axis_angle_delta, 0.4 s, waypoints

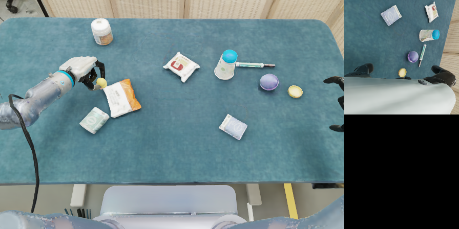R 314 -381 212, 47 41 -79, 76 27 59, 102, tips -19 75 129, -32 165 125, -32 79 86, -47 75 74, -63 69 70. L 474 230 66, 0 -39 -92, 95 -28 12, 21, tips -1 98 108, 19 121 137, 27 73 101, 42 71 88, 56 65 74. Camera -2 4 708, 49 -1 -87, 1 -100 2

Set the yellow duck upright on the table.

left position: -3.3 -14.8 0.4; rotation: -0.08 -0.17 0.98 25.2; gripper: 0.0; thumb: 0.0 0.0 0.0; index: 0.0 0.0 0.0
